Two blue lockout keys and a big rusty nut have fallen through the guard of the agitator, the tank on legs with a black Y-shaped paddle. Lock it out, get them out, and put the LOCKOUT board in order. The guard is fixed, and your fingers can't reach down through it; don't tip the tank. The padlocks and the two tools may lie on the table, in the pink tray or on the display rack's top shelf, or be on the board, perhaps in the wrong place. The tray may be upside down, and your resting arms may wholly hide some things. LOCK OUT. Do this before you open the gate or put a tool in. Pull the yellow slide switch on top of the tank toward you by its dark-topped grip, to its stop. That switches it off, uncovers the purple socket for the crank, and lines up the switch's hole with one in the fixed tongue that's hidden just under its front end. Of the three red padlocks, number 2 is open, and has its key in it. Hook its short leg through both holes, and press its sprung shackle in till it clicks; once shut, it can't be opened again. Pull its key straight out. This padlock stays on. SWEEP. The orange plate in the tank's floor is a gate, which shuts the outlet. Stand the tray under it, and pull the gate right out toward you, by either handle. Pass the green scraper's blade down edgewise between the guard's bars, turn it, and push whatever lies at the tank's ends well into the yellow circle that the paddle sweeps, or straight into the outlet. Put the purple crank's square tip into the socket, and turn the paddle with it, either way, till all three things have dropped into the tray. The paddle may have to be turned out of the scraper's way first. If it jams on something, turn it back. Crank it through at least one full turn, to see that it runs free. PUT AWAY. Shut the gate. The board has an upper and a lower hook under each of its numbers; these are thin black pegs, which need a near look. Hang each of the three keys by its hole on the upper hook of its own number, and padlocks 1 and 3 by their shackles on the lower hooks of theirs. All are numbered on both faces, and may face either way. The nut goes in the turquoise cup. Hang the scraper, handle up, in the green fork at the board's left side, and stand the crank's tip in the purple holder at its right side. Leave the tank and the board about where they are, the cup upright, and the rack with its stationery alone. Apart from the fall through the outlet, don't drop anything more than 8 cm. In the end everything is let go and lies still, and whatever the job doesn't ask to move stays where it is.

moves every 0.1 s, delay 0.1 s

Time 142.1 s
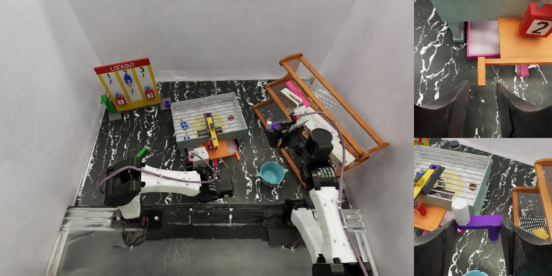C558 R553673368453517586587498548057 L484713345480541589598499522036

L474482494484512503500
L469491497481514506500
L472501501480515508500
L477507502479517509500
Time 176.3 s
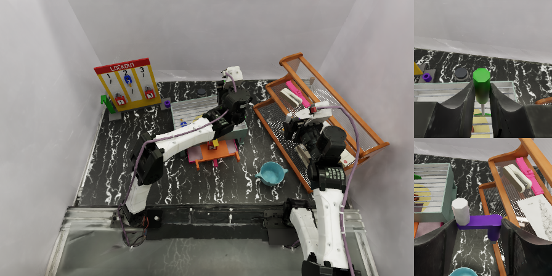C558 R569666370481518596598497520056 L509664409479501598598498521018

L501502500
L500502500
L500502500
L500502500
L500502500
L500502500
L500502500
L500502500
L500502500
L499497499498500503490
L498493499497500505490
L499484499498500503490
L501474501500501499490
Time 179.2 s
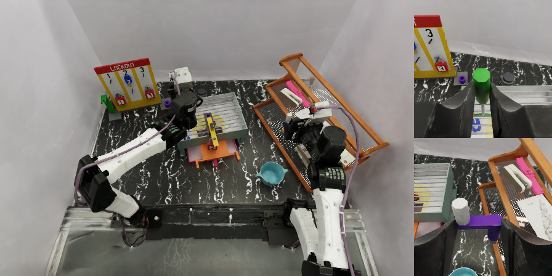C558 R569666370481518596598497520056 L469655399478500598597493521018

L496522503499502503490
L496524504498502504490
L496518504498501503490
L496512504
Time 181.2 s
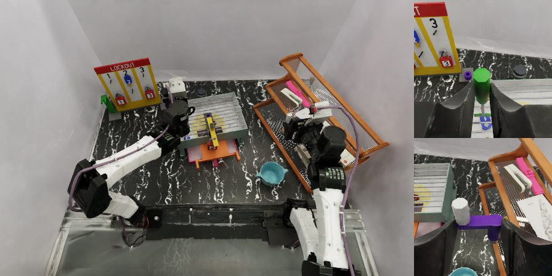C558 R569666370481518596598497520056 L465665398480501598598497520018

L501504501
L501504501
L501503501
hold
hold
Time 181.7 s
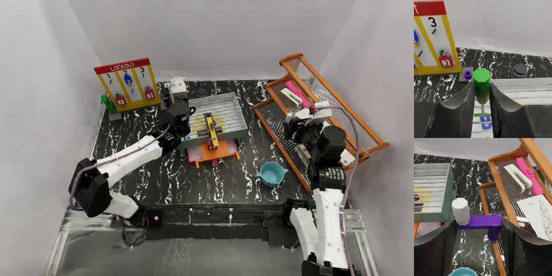C558 R569666370481518596598497520056 L465666398480502598598498520018

hold
L500502502500500499490
L500504504501500497490
L500509504502500497490
L500514504502499497490
L501518502502500497490
L502519502503500496490
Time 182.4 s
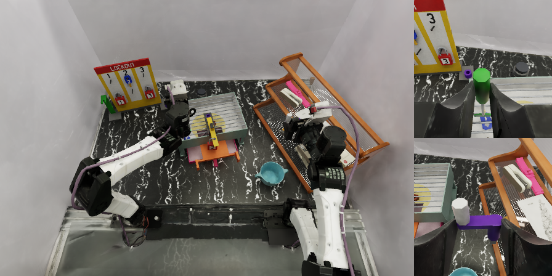C558 R569666370481518596598497520056 L465671399479502598598498521018

L503521502502501497490
L504522502501502498490
L509516503500508499490
L513511503500514499490
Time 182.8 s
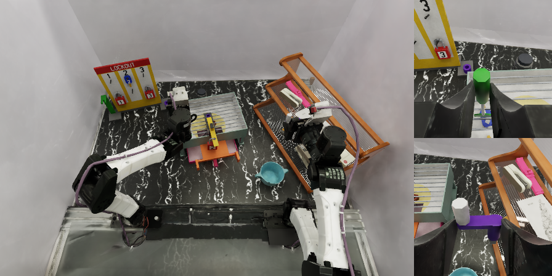C558 R569666370481518596598497520056 L465679399481503598598499519018

L512503502501521499490
L510498500501525499490
L509492497502528498490
L510484495504530497490
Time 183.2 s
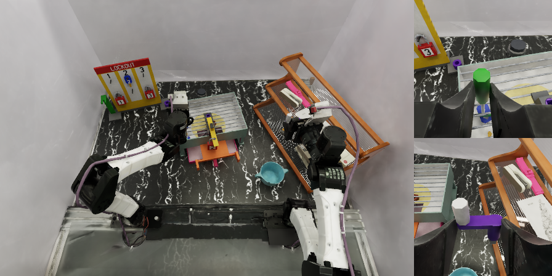C558 R569666370481518596598497520056 L466684401499506600600500501018

L512486493504531498490
L513489492503532499490
L514489491503533499490
L514488491504533498490
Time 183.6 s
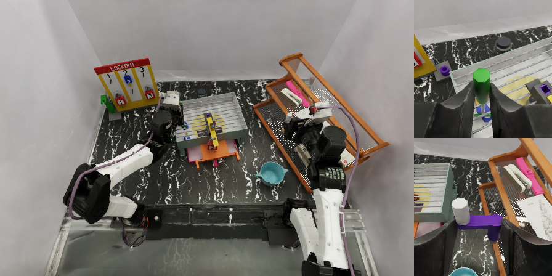C558 R569666370481518596598497520056 L466684401523506597597498477018

L514488489504533499490
L514489488504533499490
L514487487505534499490
L513486486505534499490
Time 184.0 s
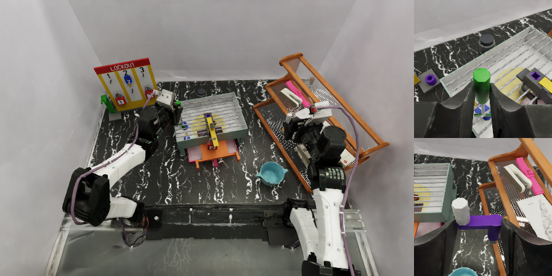C558 R569666370481518596598497520057 L466684401548506588588496453018

L513486487505533499490
L513486488505533499490
L514486489505533499490
L514485489505534499490
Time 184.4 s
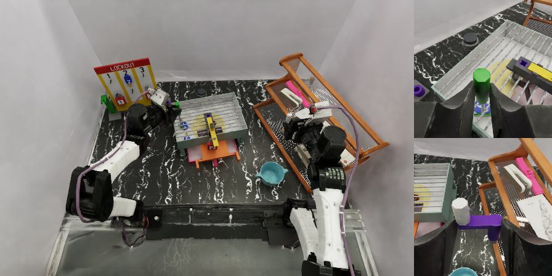C558 R569666370481518596598497520057 L465685401568506573574495433018

L513484488505534499490
L512485488505534499490
L510485488504533499490
L508486489504533499490
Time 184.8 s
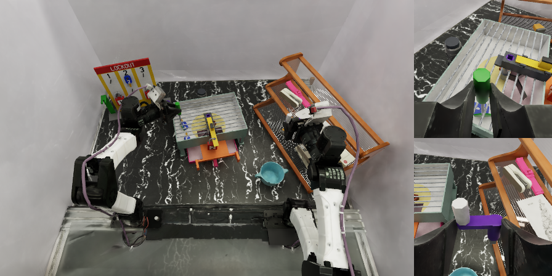C558 R569666370481518596598497520057 L467684401585504553553494416018

L505487490504529499490
L501490491503526500490
L495493493502516500490
L491493496502508500490
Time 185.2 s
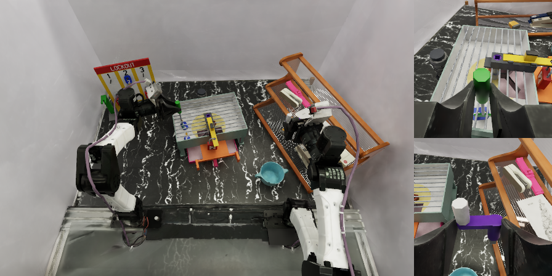C558 R569666370481518596598497520057 L467682402594502533533498406018

L492494497501504500490
L493497498501502500490
L495500499502502500490
L497503499
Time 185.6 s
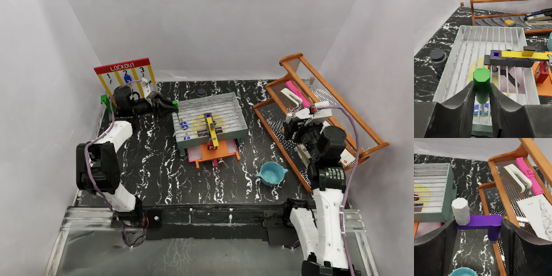C558 R569666370481518596598497520057 L465682401595501532532499405018

L498506499500501500490
L499509498
L499512498497500500490
L499512499497500500490
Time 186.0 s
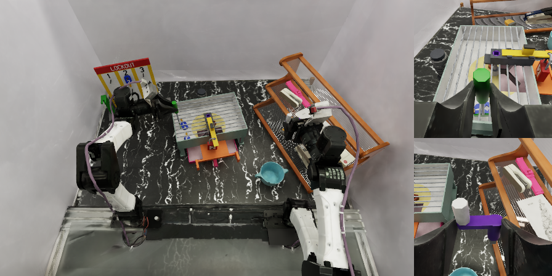C558 R569666370481518596598497520057 L464683401595501531531500405018

L499509499
L500506499
L500504499
L499503499
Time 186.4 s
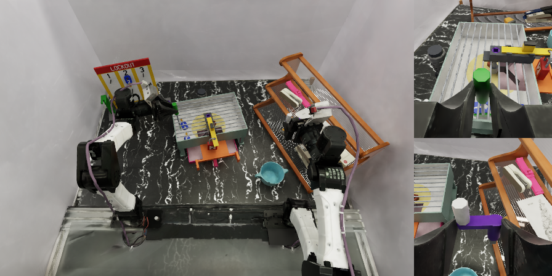C558 R569666370481518596598497520057 L464685401595501531531498405018

L499503499
L500503499
L500503499
L499502500
hold
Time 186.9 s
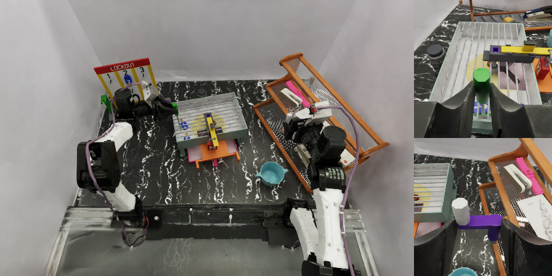C558 R569666370481518596598497520057 L464685401595501532532498405018

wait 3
L499503499
L498504498498501501490
L497505499
L497505499
L499502501499500501490
L499501503
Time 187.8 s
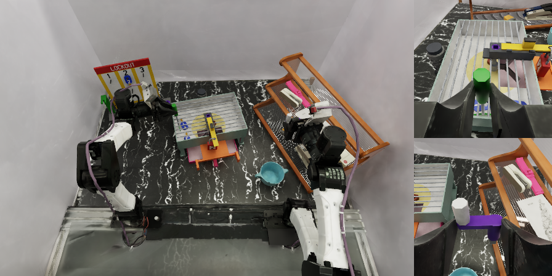C558 R569666370481518596598497520057 L464686401595502530530499405018

L506501507498497501490
L513500509499496500490
L520500510499497500490
L524500512499497500490
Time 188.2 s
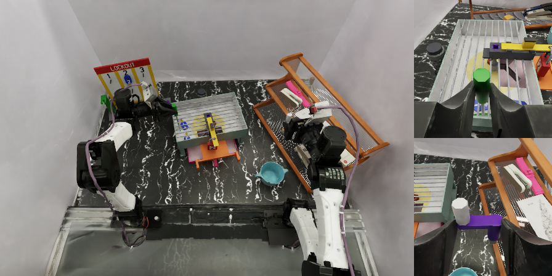C558 R569666370481518596598497520057 L465686401595502531531499405018

L527500511498497500490
L527501511497497500490
L527501510497497500490
L527501510497498500490
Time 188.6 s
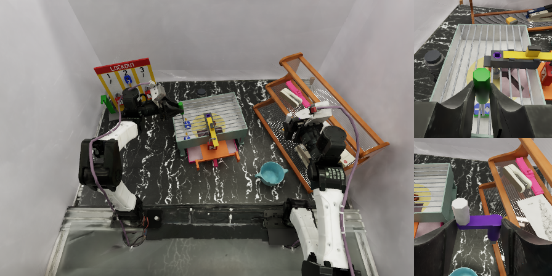C558 R569666370481518596598497520057 L472686403595502532532501405018

L526501510497498500490
L525502509497498500490
L520502508497497500490
L517502507497497500490
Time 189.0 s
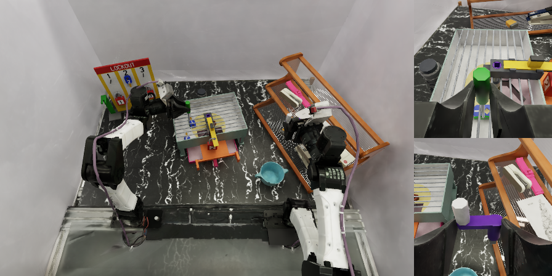C558 R569666370481518596598497520057 L478686405595503531531501405018

L515502507497498499490
L515502506497499499490
L516502506497499499490
L513502505497498500490
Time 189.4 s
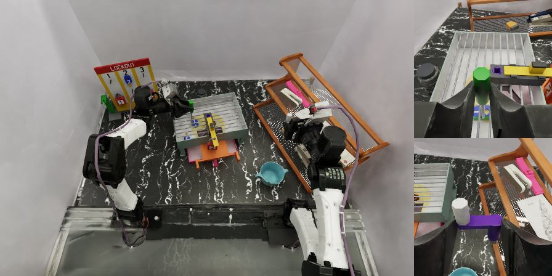C558 R569666370481518596598497520057 L481686405595502531531500405018

L514502505497499500490
L514502504
L513502503497500500490
L510502503
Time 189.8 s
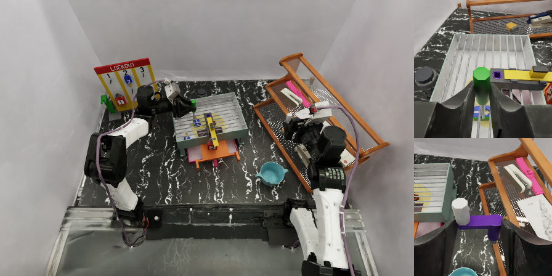C558 R569666370481518596598497520057 L483686406595502531531501405018

L508503502497500500490
L507502502497500500490
L507502502497499500490
L506502502
L506502502
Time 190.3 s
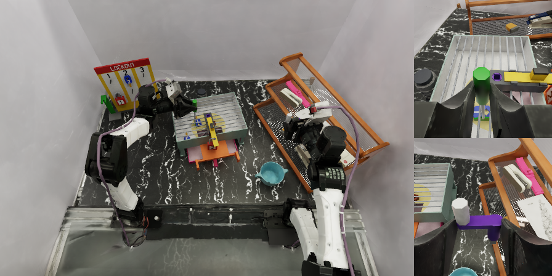C558 R569666370481518596598497520057 L484686406595502531531500405018

L503502501
L501502500
L500502500
L500502500
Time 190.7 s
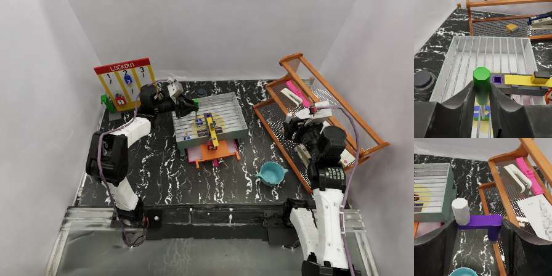C558 R569666370481518596598497520057 L485686406595503532532499405018

L499502499
L500502499
L500502499
L500502499
L500502499
L500502499
L500502499
L500502499
L500502499
L500502499
L500502499
hold
L500502499
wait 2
L494490497500501497490
L488479494501502493490
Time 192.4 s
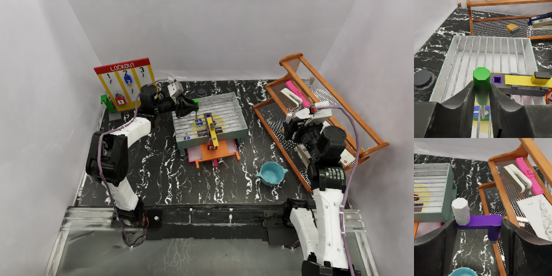C558 R569666370481518596598497520057 L485686407595503532532499405018

L485478496501500493490
L486477497503500494490
L487478503506494496490
L489478508508489498490
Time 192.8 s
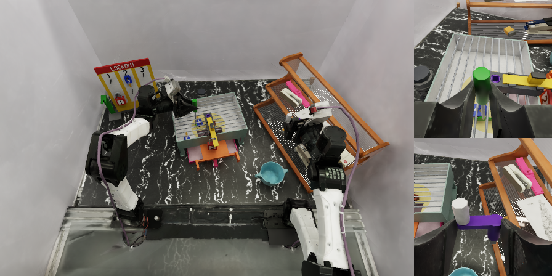C558 R569666370481518596598497520057 L483686406594501533533491406018

L490478508509482498490
L489478508509476499490
L489478507509472499490
L490478507509470499490
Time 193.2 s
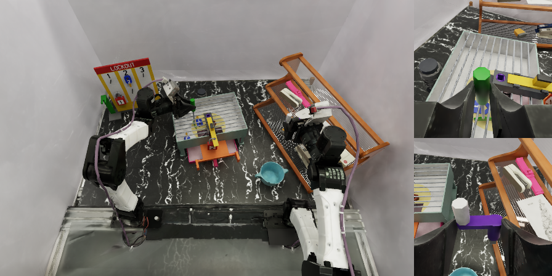C558 R569666370481518596598497520057 L481686406588502548548491413018

L490478507509470499490
L489478508509469499490
L487478508509469499490
L486478508509468499490
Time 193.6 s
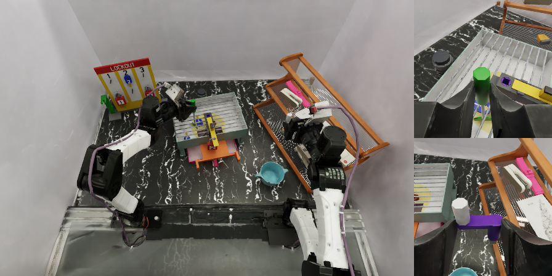C558 R569666370481518596598497520057 L481686406573504568568494427018

L484477507509468498490
L483477506508468498490
L482477505508468498490
L481477505508468498490
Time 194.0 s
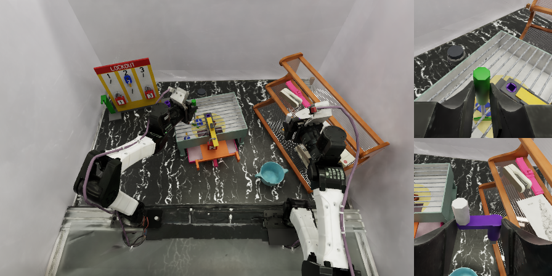C558 R569666370481518596598497520057 L481686405554504584584496446018

L481476504508468497490
L480476503508468497490
L480475502508468497490
L481475502508468497490
